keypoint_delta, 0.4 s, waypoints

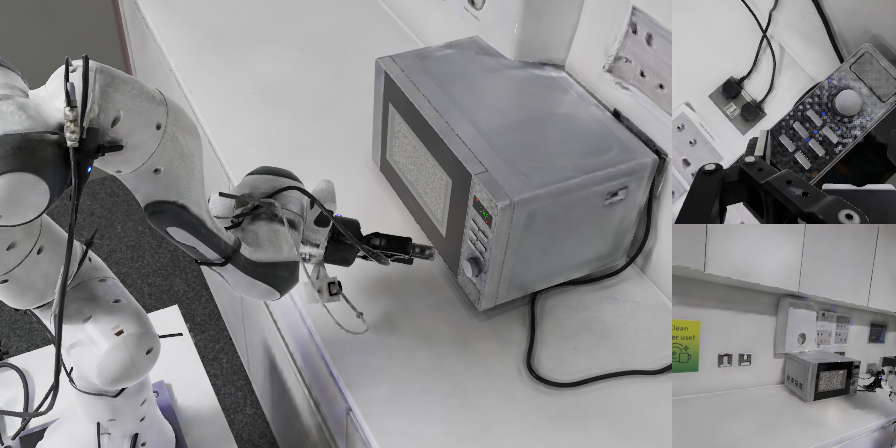R 137 934 905, 95 30 5, -26 74 61, 87. Camera 1080, 0 69 72, 100 0 0

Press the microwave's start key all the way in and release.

R503501502500497495498503502
